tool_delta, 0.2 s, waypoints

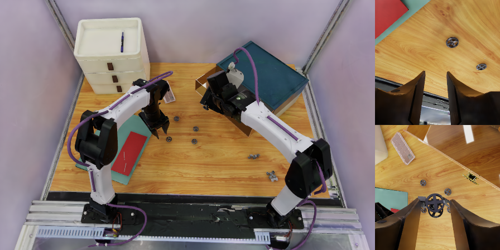R 77 748 542, -12 67 73, 87 42 -24, 44. L -120 871 474, 0 100 1, 81 0 58, 30. Camera 957, -1 86 51, 100 1 0

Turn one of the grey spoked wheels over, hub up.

R531512510487495516494 L491515488499500505508
